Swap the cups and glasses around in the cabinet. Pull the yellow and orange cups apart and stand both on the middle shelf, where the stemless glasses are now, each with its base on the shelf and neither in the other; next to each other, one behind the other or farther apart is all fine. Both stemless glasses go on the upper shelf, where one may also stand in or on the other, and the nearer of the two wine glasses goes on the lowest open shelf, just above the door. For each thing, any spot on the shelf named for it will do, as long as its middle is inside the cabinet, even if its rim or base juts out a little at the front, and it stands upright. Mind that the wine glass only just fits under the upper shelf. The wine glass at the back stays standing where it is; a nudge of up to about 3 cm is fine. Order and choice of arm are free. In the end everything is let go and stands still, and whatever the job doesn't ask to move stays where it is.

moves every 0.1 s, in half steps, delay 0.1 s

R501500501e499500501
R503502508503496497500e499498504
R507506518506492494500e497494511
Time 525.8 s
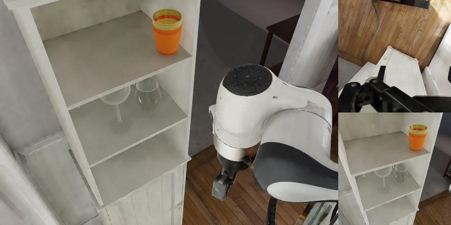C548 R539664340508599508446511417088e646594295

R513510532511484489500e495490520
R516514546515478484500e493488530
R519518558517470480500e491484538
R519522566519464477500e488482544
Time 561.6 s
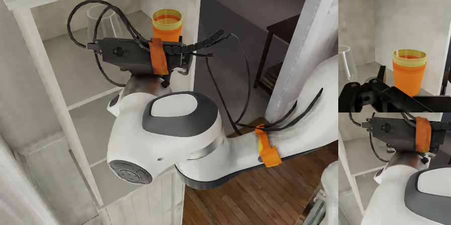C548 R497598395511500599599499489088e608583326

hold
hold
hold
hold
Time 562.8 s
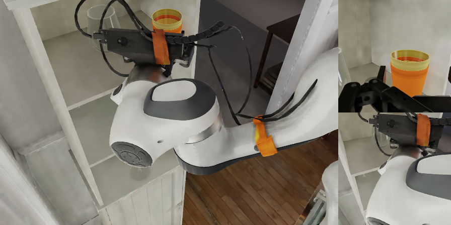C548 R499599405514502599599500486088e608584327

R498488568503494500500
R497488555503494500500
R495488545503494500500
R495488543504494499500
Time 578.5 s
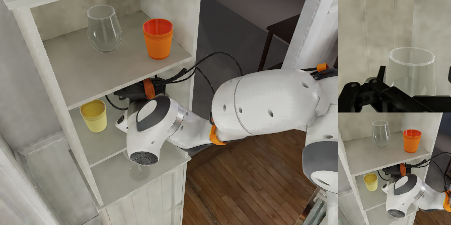C548 R479663440492508599600501508088e573595326

R484498548507496498500
R486498531504496499500
R488498519504496499500
R489498509503496500500
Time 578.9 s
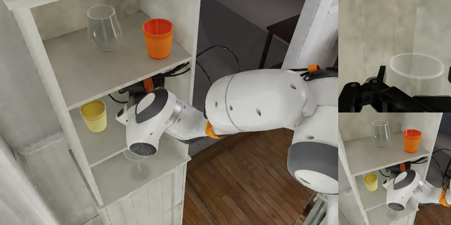C548 R478663446492507599600500508088e569597327

R492498503503496500500
R493498502
R494500503
R496500501
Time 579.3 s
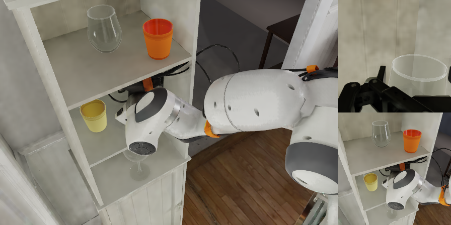C548 R477662447492507599600500508088e569598327

hold
hold
hold
hold
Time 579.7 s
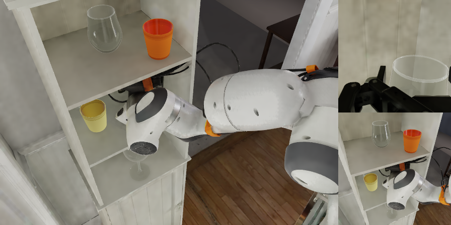C548 R477662447491506599600499509088e569598327

hold
R499502499501500501460
R499502499501500501460
R500500500500500500460
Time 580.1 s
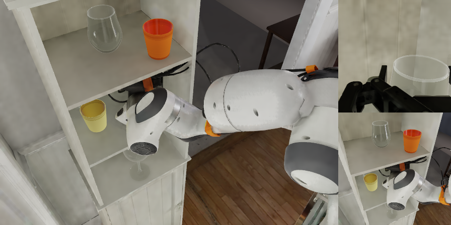C548 R477662447490506599600500510080e569598327

R501500499500500500460
R503482491506500500460
R504464482510500501460
R512460456510496501490
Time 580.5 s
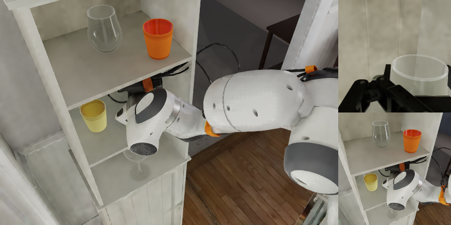C548 R476662447490505599599500510075e569598327

R522456432510494501490
R535462392506490503490
R550468365501486501490
R561472342499482501490
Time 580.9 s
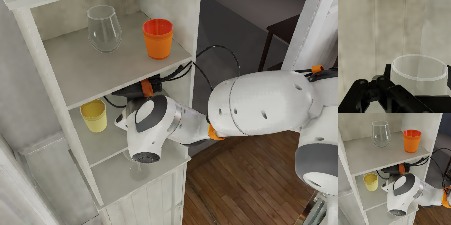C548 R475658439485500599599499515075e573595326

R571476332497480500490
R579476323496478501490
R582478318496478501490
R582476318497476500490
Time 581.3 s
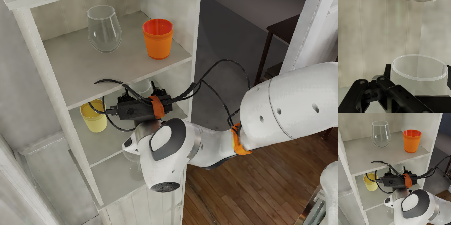C548 R479656415475499597597500525075e589588326

R582472321497476497490
R571452343499480496490
R562432368497484494490
R542398405497490494490
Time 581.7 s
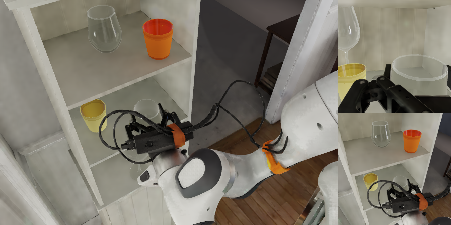C548 R485652388463499593593502537075e607584330

R527372435496496493490
R514348460494500492490
R501336473493502490490
R491332480493504490490
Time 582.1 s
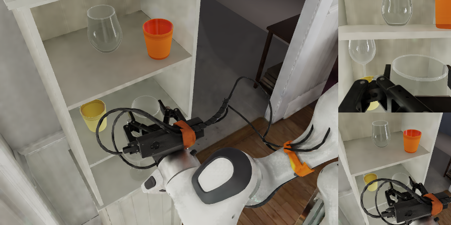C548 R485633377458499591591502542075e621584335

R483336480491502489490
R474344481491502489490
R467350479491500489490
R456380494491500489490
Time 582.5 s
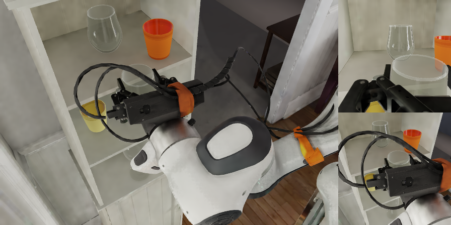C548 R483606374458500591591503542075e626585337

R446406509491500489490
R429454542493500487490
R412490568494502489490
R401526591496502487490
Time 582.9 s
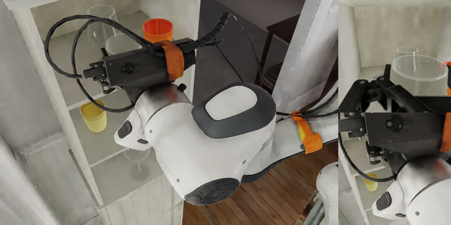C548 R477590375457502590590504543075e623585336

R398544602497504489490
R409550593500502492490
R421550582500502494490
R441544557
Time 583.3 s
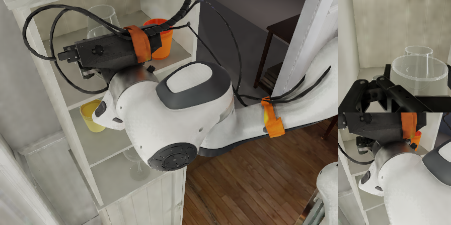C548 R465595390458505590591501542075e612584333

R457538539
R472522520
R482510510
R489502506
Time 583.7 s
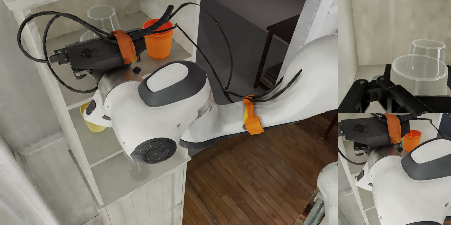C548 R459601395458505591591500542075e605584330

R493502504
R496502504
hold
hold
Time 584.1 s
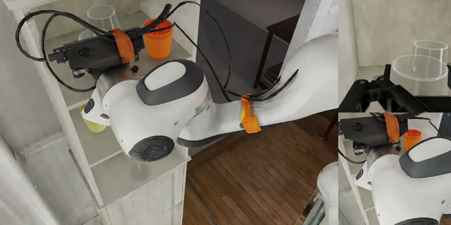C548 R458601396458505591591500542075e604584330

R499502496
R499502496
hold
hold
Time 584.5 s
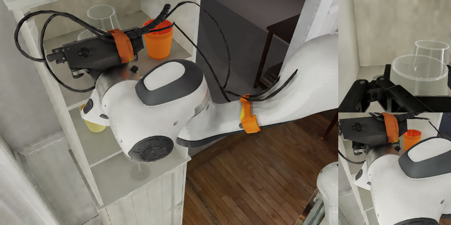C548 R458601396458505590591500542075e604584330

hold
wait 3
R503502500499502499514
R503502500499502499514
R503502500500502500514
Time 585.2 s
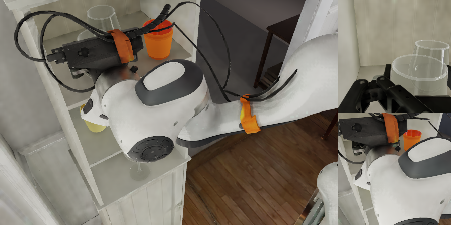C548 R458601396458505590591500542078e604584330

R503502500500502500507
R515502484
R528498471
R537498444
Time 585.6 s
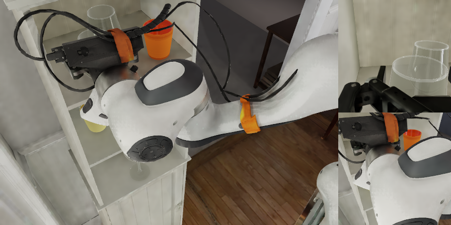C548 R458600396458505591591500542088e604584330

R547500423
R567506423497502497500
R582510435496506496500
R613522470491516494500
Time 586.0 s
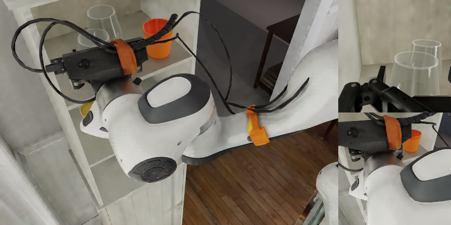C548 R462599386461504592592501539088e607584330

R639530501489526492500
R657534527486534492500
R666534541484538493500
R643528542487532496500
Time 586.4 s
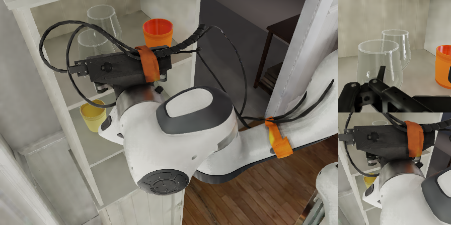C548 R479603387476510597597501524088e614584333

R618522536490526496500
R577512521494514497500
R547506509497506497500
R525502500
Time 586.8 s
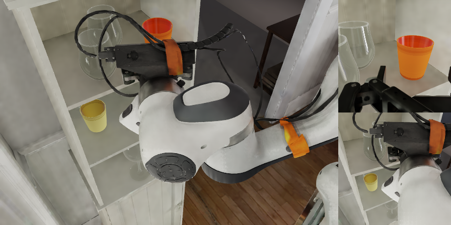C548 R494606392490516598600501510088e620584336

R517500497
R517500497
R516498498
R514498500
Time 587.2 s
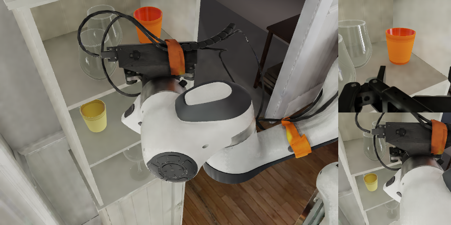C548 R495607392491517598600500509088e620585336

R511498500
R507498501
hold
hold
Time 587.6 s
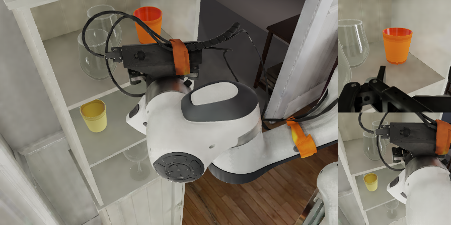C548 R497606392491517598600500509088e622585336

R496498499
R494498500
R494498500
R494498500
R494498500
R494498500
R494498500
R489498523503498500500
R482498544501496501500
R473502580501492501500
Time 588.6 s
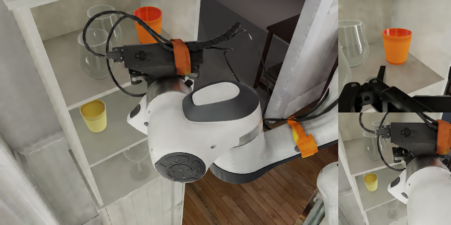C548 R497606393490516598599499510088e623585336

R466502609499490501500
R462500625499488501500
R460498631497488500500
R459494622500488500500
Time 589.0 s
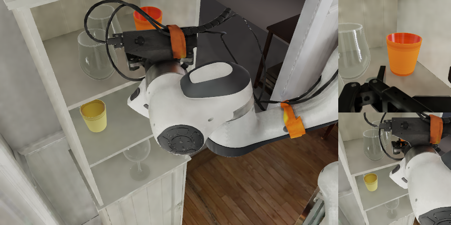C548 R494607407485516598599500515088e623585338

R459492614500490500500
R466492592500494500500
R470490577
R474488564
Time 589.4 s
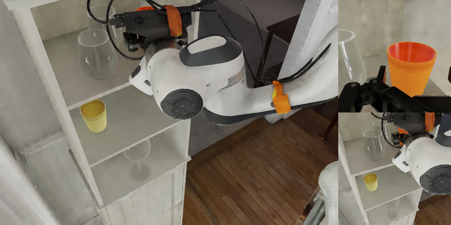C548 R490608424480517597598500520088e620585339

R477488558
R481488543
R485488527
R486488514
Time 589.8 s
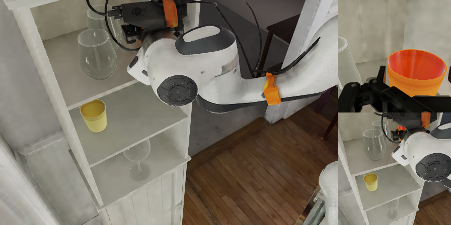C548 R488608431481517597598499520088e617585338

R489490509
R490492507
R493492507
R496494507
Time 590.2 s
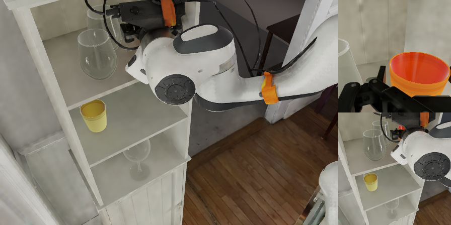C548 R487607432480516597598499520088e615585338

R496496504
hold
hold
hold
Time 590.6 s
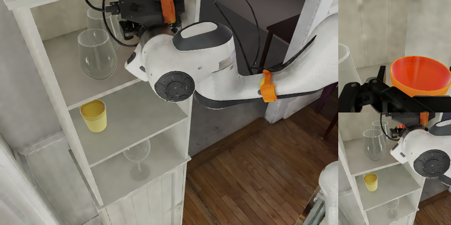C548 R487606433480516597598500520088e615585338

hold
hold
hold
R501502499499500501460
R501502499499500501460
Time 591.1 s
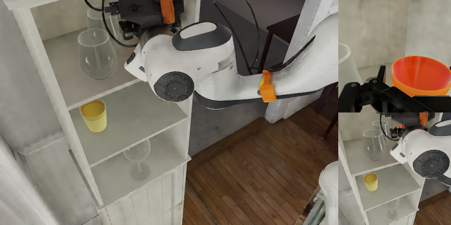C548 R487606432480516597598499520087e614585338

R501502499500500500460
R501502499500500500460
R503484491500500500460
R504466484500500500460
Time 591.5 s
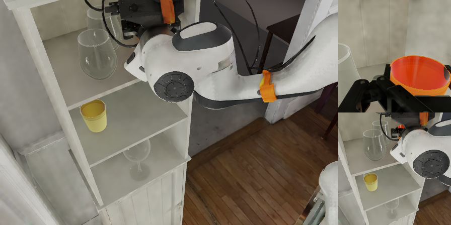C548 R487606432480516597598500520075e615585338

R508460463500500500460
R513458443
R524470403
R531482374
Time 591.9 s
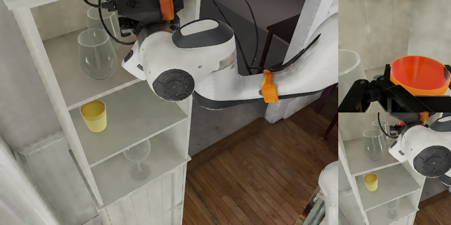C548 R486602429479516597598500521075e615585338

R537494347
R541500334
R547500331
R548498332
